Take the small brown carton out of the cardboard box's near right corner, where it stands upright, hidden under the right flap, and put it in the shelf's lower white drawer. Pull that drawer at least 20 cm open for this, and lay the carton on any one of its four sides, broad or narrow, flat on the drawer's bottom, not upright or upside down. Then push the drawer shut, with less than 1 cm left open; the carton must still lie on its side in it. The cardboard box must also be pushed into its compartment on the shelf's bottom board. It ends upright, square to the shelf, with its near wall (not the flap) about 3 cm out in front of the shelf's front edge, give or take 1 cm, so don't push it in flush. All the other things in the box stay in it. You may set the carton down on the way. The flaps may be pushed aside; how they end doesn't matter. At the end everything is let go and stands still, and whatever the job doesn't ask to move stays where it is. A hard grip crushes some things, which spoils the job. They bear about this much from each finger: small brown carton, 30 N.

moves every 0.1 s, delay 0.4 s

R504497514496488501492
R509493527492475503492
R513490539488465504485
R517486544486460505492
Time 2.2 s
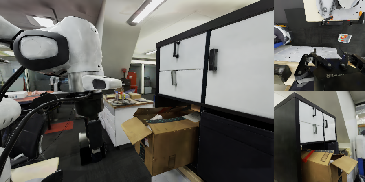C508 R472557322508599493454510588088e352461310

R519485543485459506486
R519484542484458507493
R519484541483458507486
R520484541483458507492
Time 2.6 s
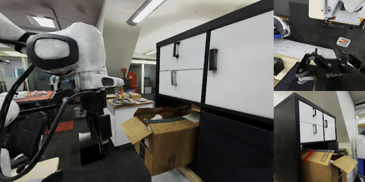C508 R474556330510599489436515575075e355460309

R520483541483458507486
R520483541483458507492
R520483542483458507485
R520483542483458507492
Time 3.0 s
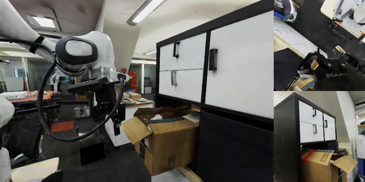C508 R478553344513597480410520540059e365456309

R520483543483458507486
R521483543483459506492
R521483544483459506484
R521483544483459506489
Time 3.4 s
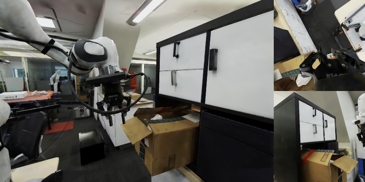C508 R483550357519594472402518496043e374453313

R520483545483459506485
R520482545483458506491
R520482545483458506484
R521482546483458505491
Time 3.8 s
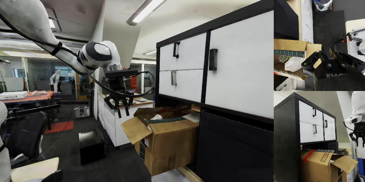C508 R488546371527591469412510453028e381452317

R521483546484459505485
R522484548484459505493
R518488536489470503494
R514492523493482502500
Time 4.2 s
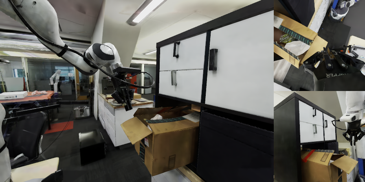C508 R492543384536588469440497420012e387451322

R510494511496491501500
R507495506498495500500
R506494504499497499500
R506495503
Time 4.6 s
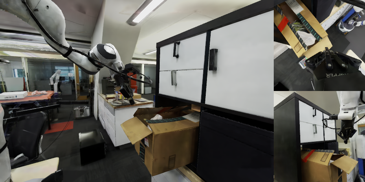C508 R496539396543586472472483406000e391451327

R505496503
R503498503
R502499502
hold
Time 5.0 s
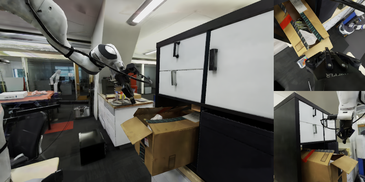C508 R497539397544586472477481405000e392451328

hold
hold
hold
hold
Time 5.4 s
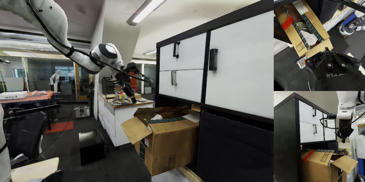C508 R498538398545585472478481404000e393451328

R512513506498503501500
R525525513496505502500
R537537520495508503500
R545545524494510503500
R544549521492511502500
R541549517491512502500
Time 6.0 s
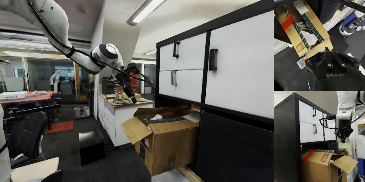C508 R499539398544585472478480405000e395452330

R531546508491512500500
R523543502491512499500
R516537494492510498500
R512533489492509498500
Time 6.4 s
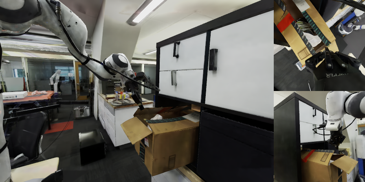C508 R509549404541585467474475407000e405455341

R509524487496507498500
R508517483498505499500
R505510485499504499500
R502507488500504499500
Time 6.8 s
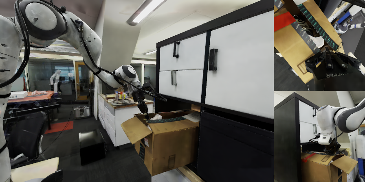C508 R517565404537581455466466412000e417462354

R502497488500503499500
R503487485500503500500
R506476481
R507467476
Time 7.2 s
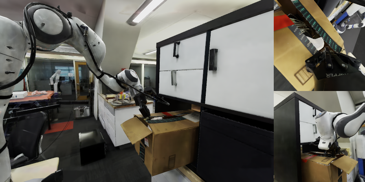C508 R520569401536579451464464414000e420464356

R507462471499499502500
R506460468498497503500
R506466463497494505500
R507473458497493505500
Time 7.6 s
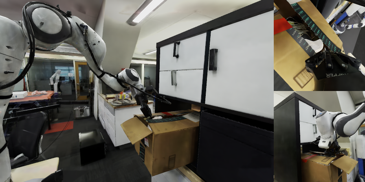C508 R522566400537579451463464414000e420464355

R507480455497493506500
R508486453498493505500
R503492465499494504500
R498495476500496502500
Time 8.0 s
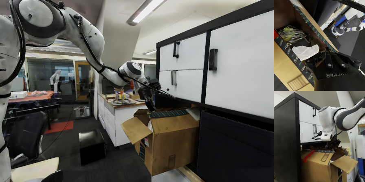C508 R527556393537579452467463413000e418461351

R493498486
R491499490
R491499491
R491498491
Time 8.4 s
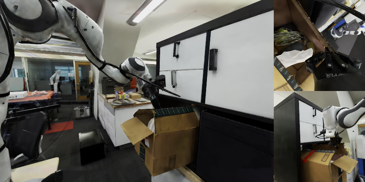C508 R532552383537580452474459412000e417459346

R492498492
R494498493
R497498496
R499499498
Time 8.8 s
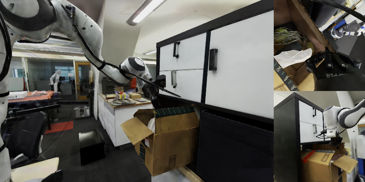C508 R531552382537580452475459412000e416459345

hold
hold
R502501501
R502501501
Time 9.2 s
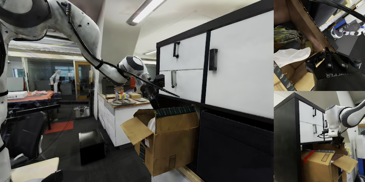C508 R530552380537580453476459412000e415458343

R502501501
R502501501
R502501501
R502501501
R502501501
R509516501501497502500
R516532502502494504500
R523542505504490506514
R527547508505488507507
R528546513507486509516
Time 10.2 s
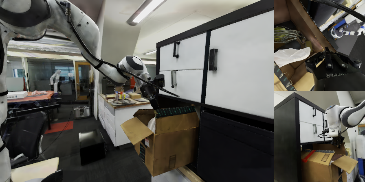C508 R529552380537580453476460412000e415458343

R528542518508485510507
R528537522508485511519
R529534524508485511510
R525535523506488512517
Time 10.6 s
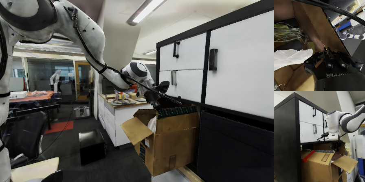C508 R536562381538583460488461409010e420460345

R522537520505491512509
R518538517503494513508
R515538515501496514500
R510535511499499515500
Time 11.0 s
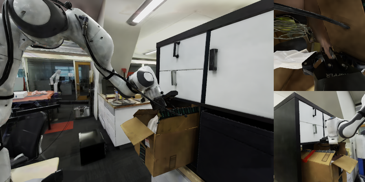C508 R542573385535589471506467406028e427464347

R506532508497502516500
R504522506498503512500
R504513505499502508500
R504507503500502505500
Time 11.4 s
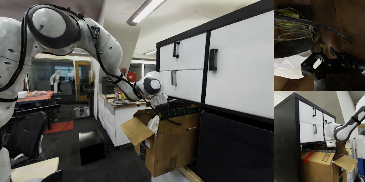C508 R546583388526593476517471406036e435471349

R502503501500502504500
R501501501500502504500
R500501501500501503500
hold
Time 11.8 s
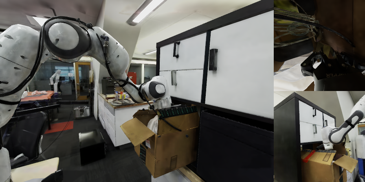C508 R547589389518595473518470406036e441477352

hold
hold
hold
hold
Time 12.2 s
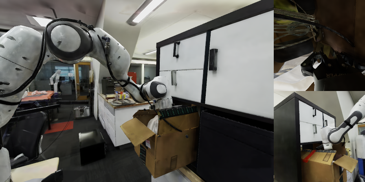C508 R547589389516595473518470406036e442478352

hold
hold
R492503499
R485507498
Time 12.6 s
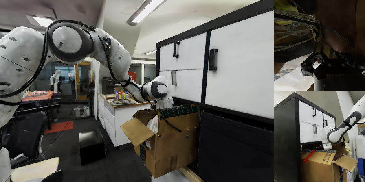C508 R547590390515595473518471406036e443478352

R476508496502502498510
R468508494503504497510
R462504492504506495519
R457499490504508493511
R463496490503507494510
R471496492502505495500
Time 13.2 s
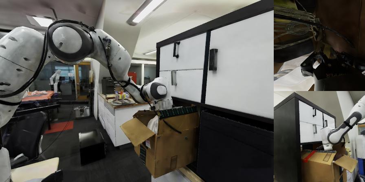C508 R546592389514595473519471406042e442478352

R482501494502504495500
R490506496502504495500
R494512497502504495500
R496515498502504494500
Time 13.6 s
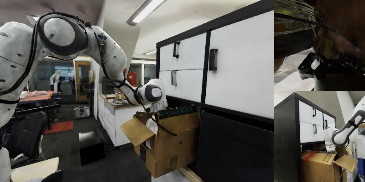C508 R539593388515596475513473405058e439474351

R497513498501503495500
R497510498501503495500
R497506499500502496500
R497503499500502496500
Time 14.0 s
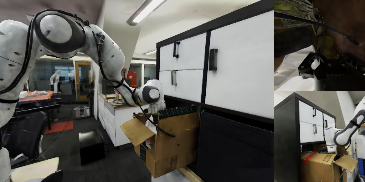C508 R537595388515596477510475404057e438473350

R496502499500502496500
R496502499500502496500
R496502499500501497500
R495500499
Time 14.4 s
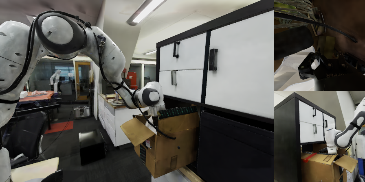C508 R537597388516596477509476403057e438473350

R495499500
R495498500
R497497501
R498497501
